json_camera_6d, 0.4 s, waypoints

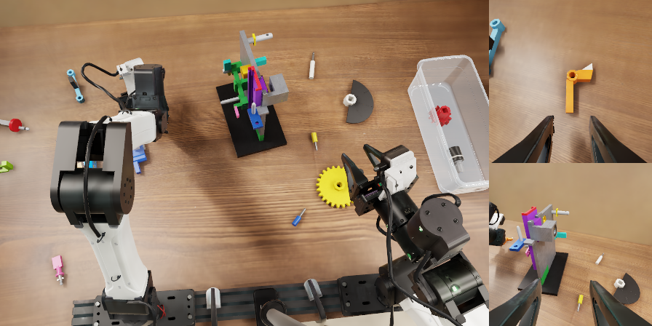R 197 -13 704, -42 -78 47, 91 -39 16, 42. L -261 -160 979, -41 -35 84, 89 -36 28, 31. Camera 891, -1 -37 -93
{"right": {"position": [0.197, -0.013, 0.704], "rotation": [-0.062, -0.488, -0.871, 0.906, -0.394, 0.157], "gripper": 0.042}, "left": {"position": [-0.261, -0.160, 0.979], "rotation": [-0.203, -0.866, -0.456, 0.890, -0.358, 0.284], "gripper": 0.031}}

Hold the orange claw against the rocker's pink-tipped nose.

{"right": {"position": [0.197, -0.013, 0.704], "rotation": [-0.061, -0.487, -0.871, 0.906, -0.394, 0.157], "gripper": 0.042}, "left": {"position": [-0.280, -0.173, 1.014], "rotation": [-0.215, -0.861, -0.461, 0.892, -0.366, 0.267], "gripper": 0.032}}
